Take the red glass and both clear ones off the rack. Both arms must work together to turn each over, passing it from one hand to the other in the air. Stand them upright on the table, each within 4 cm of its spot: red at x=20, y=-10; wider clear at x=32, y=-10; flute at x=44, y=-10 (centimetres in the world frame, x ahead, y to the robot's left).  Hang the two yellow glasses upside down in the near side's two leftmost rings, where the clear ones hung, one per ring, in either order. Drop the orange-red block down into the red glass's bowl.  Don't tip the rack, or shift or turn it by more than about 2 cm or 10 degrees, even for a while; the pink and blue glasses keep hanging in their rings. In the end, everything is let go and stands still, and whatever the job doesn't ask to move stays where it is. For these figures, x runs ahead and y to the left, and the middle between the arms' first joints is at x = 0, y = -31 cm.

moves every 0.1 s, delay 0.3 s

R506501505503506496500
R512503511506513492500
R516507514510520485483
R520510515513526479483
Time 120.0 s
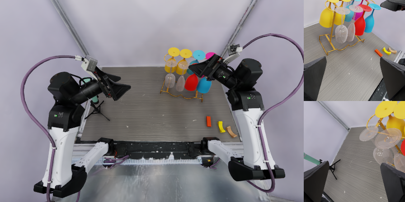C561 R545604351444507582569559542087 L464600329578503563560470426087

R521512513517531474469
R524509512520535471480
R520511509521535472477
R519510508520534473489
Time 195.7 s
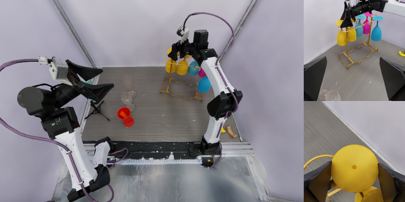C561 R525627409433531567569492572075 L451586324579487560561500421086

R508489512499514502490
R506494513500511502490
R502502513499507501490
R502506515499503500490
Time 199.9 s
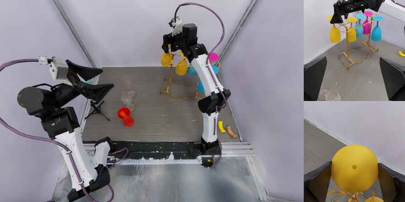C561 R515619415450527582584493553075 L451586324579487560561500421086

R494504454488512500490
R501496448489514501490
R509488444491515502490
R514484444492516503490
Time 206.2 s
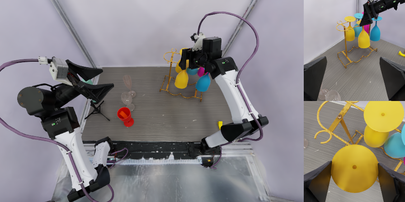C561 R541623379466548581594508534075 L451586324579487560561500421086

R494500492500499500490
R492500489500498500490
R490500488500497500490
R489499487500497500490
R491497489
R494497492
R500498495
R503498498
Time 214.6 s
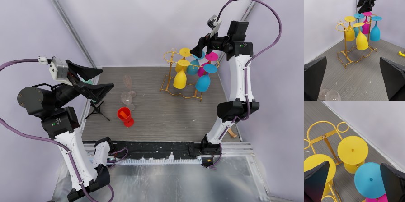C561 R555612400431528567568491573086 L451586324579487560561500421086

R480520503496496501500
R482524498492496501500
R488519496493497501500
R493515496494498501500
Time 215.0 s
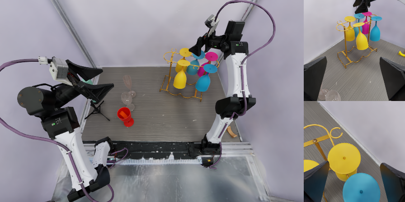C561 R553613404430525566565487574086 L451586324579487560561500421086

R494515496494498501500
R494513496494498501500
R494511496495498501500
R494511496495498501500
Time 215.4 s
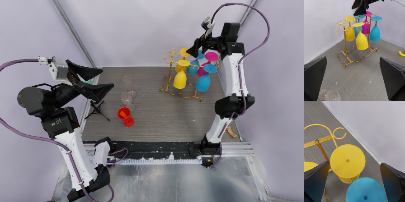C561 R551615404429526565564488576086 L451586324579487560561500421086

R494511496495498501500
R495509496495498501500
R497506496496499501500
R498504496497499501500
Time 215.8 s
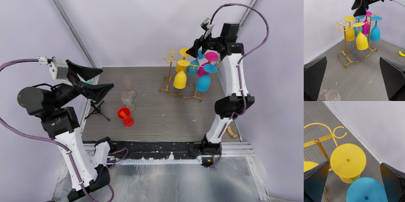C561 R550616404428527564564489576086 L451586324579487560561500421086

R499503497
R499502498
hold
hold
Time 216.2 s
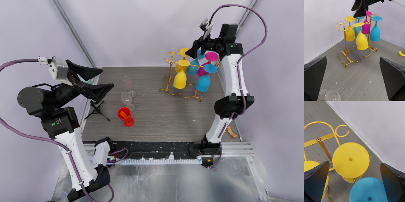C561 R549618404428528563563491577086 L451586324579487560561500421086

hold
hold
hold
R502498506502503499500
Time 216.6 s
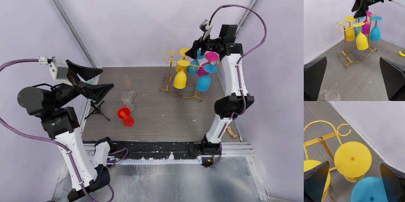C561 R549618403427529562563492577086 L451586324579487560561500421086

R503498511503507498500
R500502515503509497500
R496505517503512497500
R494507516503511497500
R493505514503510497500
R496496510506507498500
R498491509507505499500
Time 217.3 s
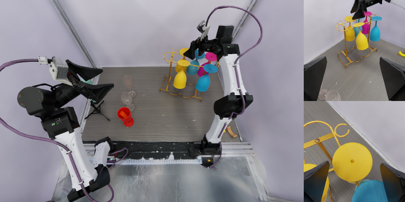C561 R546624406431533565567494574086 L451586324579487560561500421086

R500492507507504499500
R501491505506503499500
R501493502504503499500
R501496499502503499500
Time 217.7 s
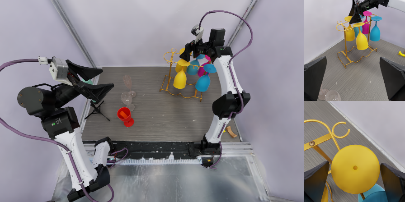C561 R544627408433534566568494573086 L451586324579487560561500421086

R502496499502503499500
R503495499502503499500
R504495498501503499500
R504494497501503499500
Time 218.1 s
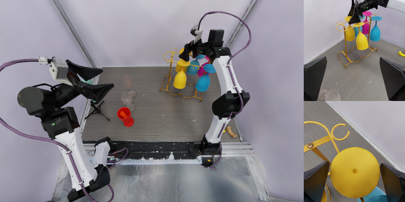C561 R543628409432533566568493573086 L451586324579487560561500421086

R504494497501503499500
R504494497501503499500
R504495497501503499500
R504495497
R503495498
R502495499
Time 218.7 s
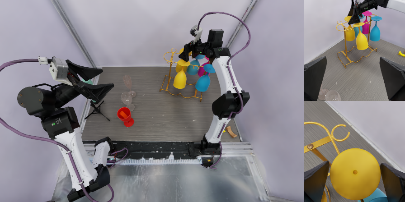C561 R542628409433533566568493573086 L451586324579487560561500421086

R500496499
R500496499
R500496499
R500496499
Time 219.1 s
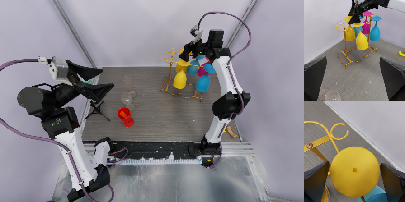C561 R543628408434533568570492571086 L451586324579487560561500421086

R499496499
R499496499
R499496500
R500496500
R499497500
R499497500
R499497500501499500460
R500497500501500500460
R499497500501499500460
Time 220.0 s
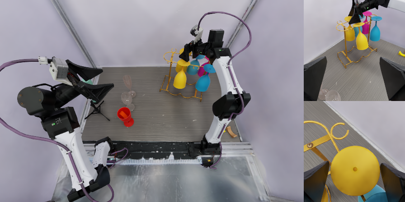C561 R543628408435533568570492571086 L451586324579487560561500421086

R499497500501499500460
R500497500501499500460
R501499500499501500490
R503502499496502500490
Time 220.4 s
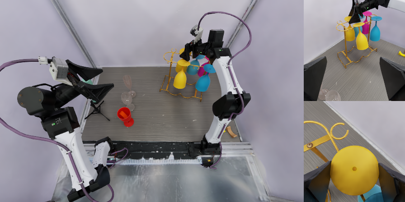C561 R543627408435533568570492571075 L451586324579487560561500421086

R504499502496505500490
R505498505495508501490
R504499510496510501490
R504503516496512502490
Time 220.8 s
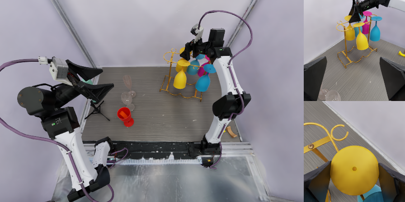C561 R544625407435533569570492571075 L451586324579487560561500421086

R502511516496508501490
R501517516496504501490
R502522516496502500490
R502524516495502500490
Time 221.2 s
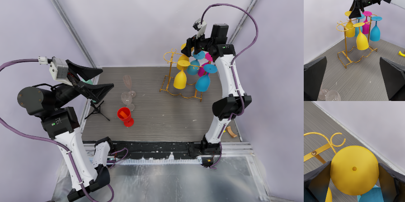C561 R544617407440530574575492565075 L451586324579487560561500421086

R501523515495502500490
R500522514496502500490
R501521513496502500490
R501520512496502500490
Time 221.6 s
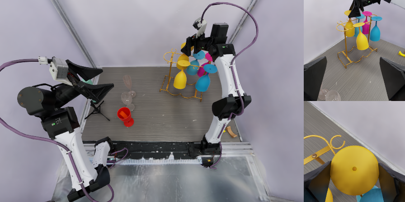C561 R544618408440530574576492565075 L451586324579487560561500421086

R502515510497502500490
R501507506
R501500502
R500495500
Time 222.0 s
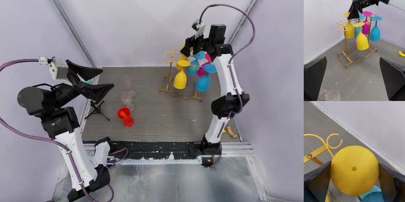C561 R544623410440533573576495564075 L451586324579487560561500421086

R500495499
R500495499
R500496499
R500496498
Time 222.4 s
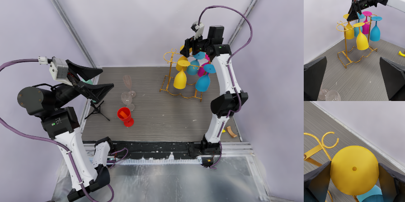C561 R544624411441534573577496564075 L451586324579487560561500421086

R500497498
R500497498
R500498498
R500498498
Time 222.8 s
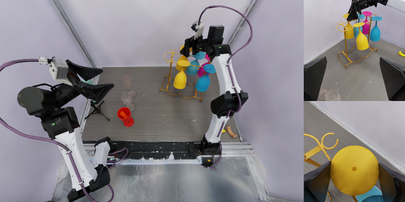C561 R544624412441533574577495564075 L451586324579487560561500421086

R501498499
R502497501
R503496503502500500490
R502496505
R502496506
R502496507
R502497507
R502501507
R502508507
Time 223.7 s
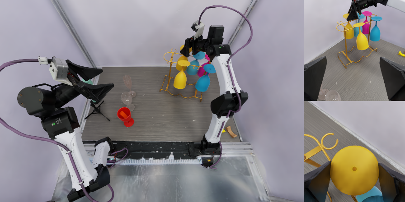C561 R544623412441532574577494564075 L451586324579487560561500421086

R502509507
R502509507
R502509507
R502509505
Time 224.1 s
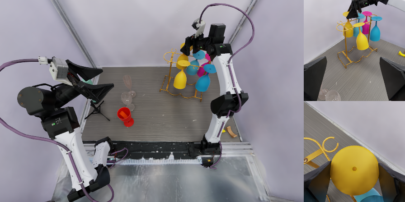C561 R544621412441531575577493563075 L451586324579487560561500421086

R501507503
R501502500
R501499498
R500498497
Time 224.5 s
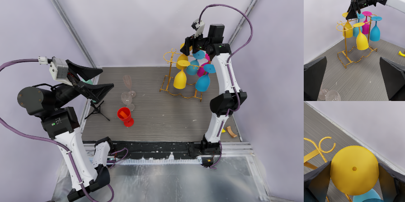C561 R545623414441532574577494563075 L451586324579487560561500421086

R499499497
R499500498
R499499498
R500499498
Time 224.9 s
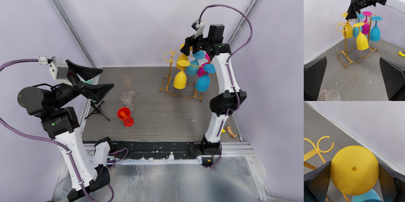C561 R545623414441532574577494563075 L451586324579487560561500421086

hold
R500498499
R500498499
R501499500501501499490
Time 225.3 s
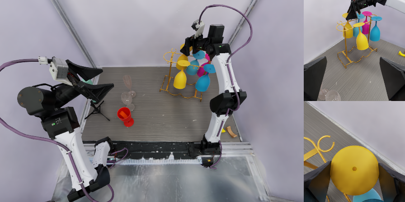C561 R545624414441532574577495564075 L451586324579487560561500421086

R502499502
R503500505500504499490
R505501508499506500490
R503496516501510501490
R500495523502513502490
R489496529503516504490
R480496531504517505490
R465495528506515506490
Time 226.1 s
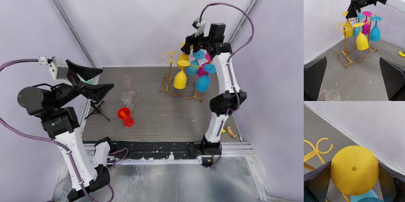C561 R547620415445530578580492560075 L451586324579487560561500421086

R458491526508513506490
R456492520508511506490
R456494516507510506490
R458504505502508503490
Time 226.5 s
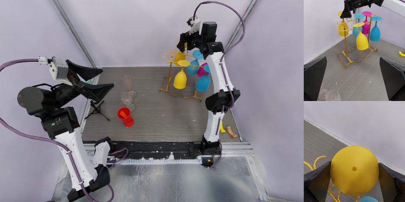C561 R537621421452528583585493552075 L451586324579487560561500421086

R458511497498506501490
R459513487495504500490
R461513480493502499490
R463514469490498499490
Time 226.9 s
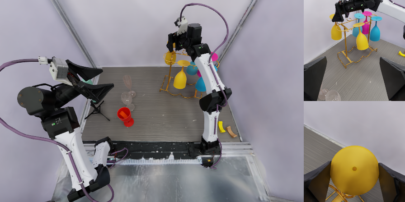C561 R521621421453526585586493550075 L451586324579487560561500421086

R466513461488494499490
R473507454487492499490
R479500448486491500490
R487488443488490502490
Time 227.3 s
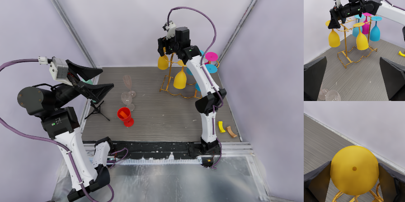C561 R508626413450533580583494555075 L451586324579487560561500421086

R491481438489489504490
R497478438491489506490
R500477443494489507490
R507482448496491507490
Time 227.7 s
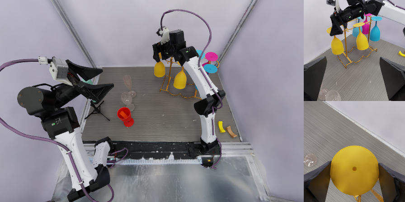C561 R502627401443543570578500563075 L451586324579487560561500421086

R512486451498492507490
R518493458498494505490
R522492468500496505490
R523492483501499505490
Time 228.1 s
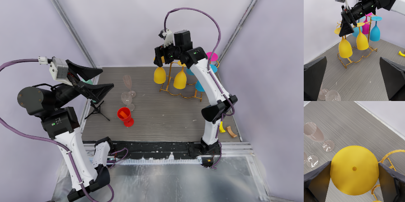C561 R504624386435545561571507570075 L451586324579487560561500421086

R522497491501500503490
R515499498501501502490
R511499502502502501490
R506497502
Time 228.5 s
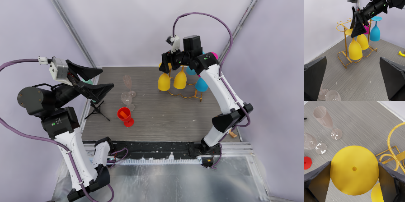C561 R511624375432547557569512572075 L451586324579487560561500421086

R503495501503501501490
R502493501503501501490
R502492501504500501490
R502492501504500501490
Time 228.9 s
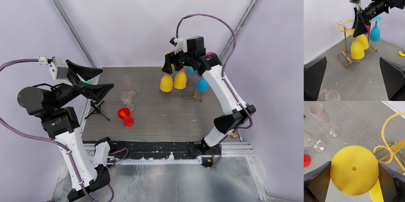C561 R514626376433548557570513571075 L451586324579487560561500421086

R502492501504500501490
R501493500503501502490
R501494500503500501490
R500496500
R500498501
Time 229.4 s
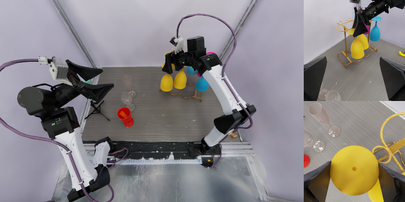C561 R515626376433547558570512571075 L451586324579487560561500421086

hold
hold
hold
hold
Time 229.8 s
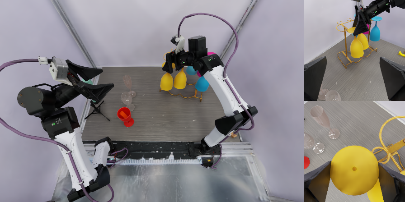C561 R515624376433545559569511571075 L451586324579487560561500421086

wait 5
R500501503499501500490
R500500506
R501499512500502501490
R501499518
R501502520500503500490
R500504521
R500506516
R500503514
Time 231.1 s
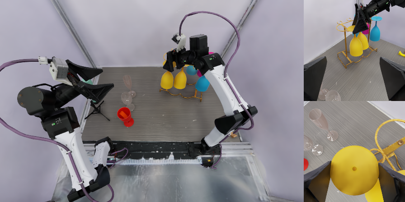C561 R516622378433543560570510570075 L451586324579487560561500421086

R500503509
R499503507
R498504505
R498504505
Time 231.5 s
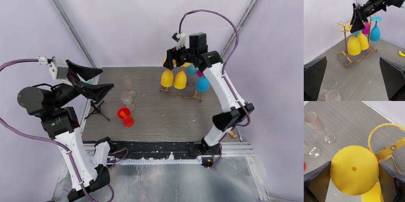C561 R517623382434543561571510569075 L451586324579487560561500421086

R498504505
R498505505
R499507503
R500506501
R500503500
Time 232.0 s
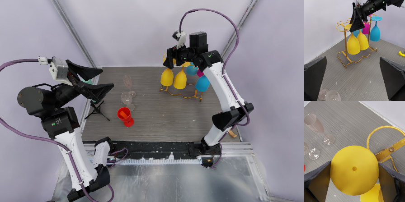C561 R516622383434543562571510569075 L451586324579487560561500421086

hold
hold
hold
hold
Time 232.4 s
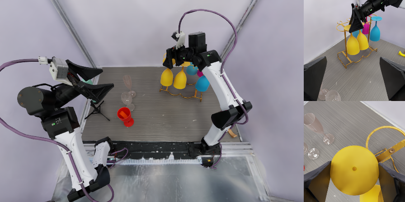C561 R516623383434544561572511569075 L451586324579487560561500421086

hold
hold
hold
R501500501500501501490
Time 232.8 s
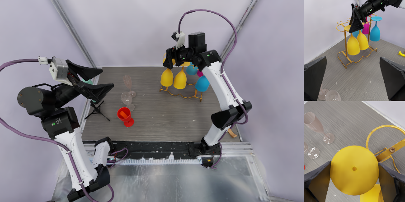C561 R516623383434544561572511569075 L451586324579487560561499421086

hold
R501501504
R502501506
R503501507500502501490
R503501508
R501499507
R501497506
R500496505
R500495503
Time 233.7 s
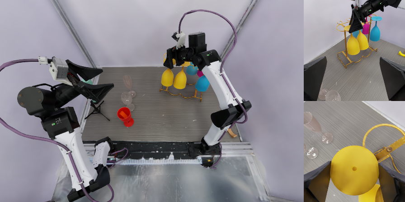C561 R517625385435545561573511568075 L451586324579487560561499421086

R499495502
R499496502
R499496502
R499497502
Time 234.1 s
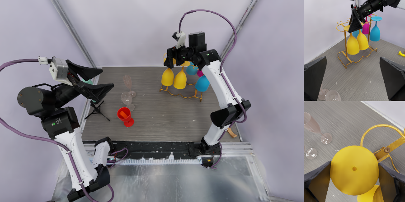C561 R517625386436545562573511568075 L451586324579487560561499421086

R499497502
R499497502
R499498501
R499498501
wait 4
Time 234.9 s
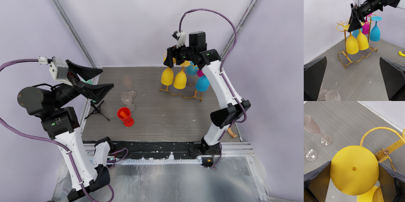C561 R517624386435544562573511568075 L451586324579487560561499421086

R500501500
R501502501
R501504502499500500490
R501506503498499500490
R500510503496498499490
R500513504495496499490
R500514503494495499490
R502516501493494499490
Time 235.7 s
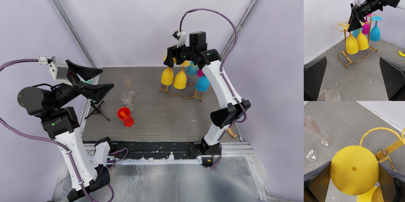C561 R518624387435543562573512568075 L451586324579487560561499421086

R502513500495495499490
R502510500496496498490
R502506499498497498490
R502503499500498498490
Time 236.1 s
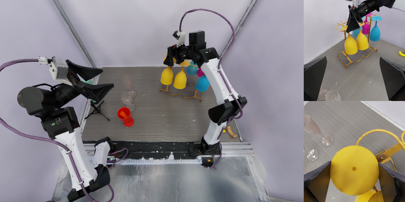C561 R518627390432545558570516569075 L451586324579487560561499421086

R502506497499499497514
R502508495498499497513
R504507492497498497512
R505506489496498497500
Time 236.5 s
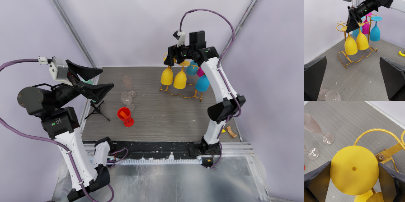C561 R518628391432545557570517570075 L451586324579487560561499421086

R508501486495498496500
R511496483495499496500
R516478490502503497500
R520469498508507498500
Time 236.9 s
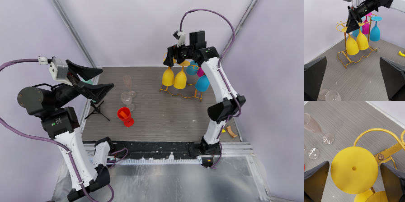C561 R518628390431546557569517570086 L451586324579487560561499421086

R527462496515517500500
R533454491521526502500
R539454472525536504500
R541445459531542506500
